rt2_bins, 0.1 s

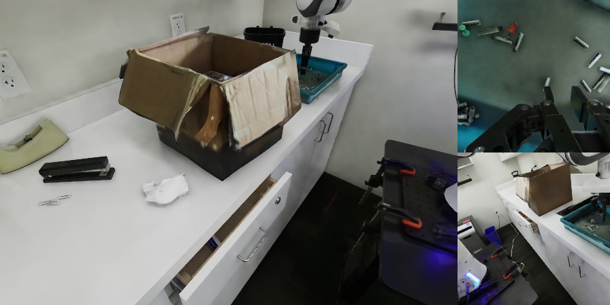R 563 -393 61, -3 0 -100, -15 99 0, 26. Camera 398 623 439, 35 -68 -64, -89 -45 -1

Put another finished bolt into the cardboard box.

0 128 128 124 128 127 129 181
